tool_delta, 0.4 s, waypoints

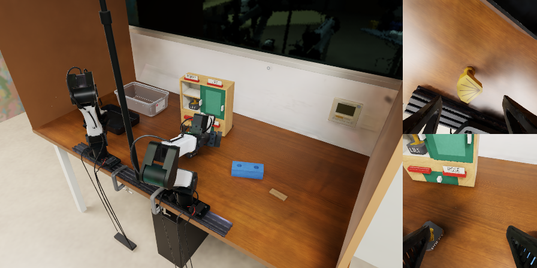R 29 739 1044, 29 50 82, 95 -1 -33, 92. L -532 833 1213, 0 100 -2, 100 -1 -3, 70. Camera 901, 0 57 82, 100 1 0

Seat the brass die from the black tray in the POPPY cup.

R499500500500500500501 L504500514501503501499
